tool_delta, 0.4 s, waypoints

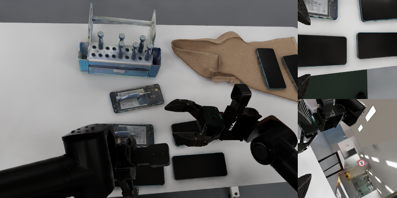R 147 720 253, -99 -13 -5, -11 45 89, 94. L 100 862 144, 38 93 2, 5 0 -100, 94. Camera 889, 14 91 39, 99 -15 0

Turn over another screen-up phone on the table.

R500500500500500500499 L502503517500499501499
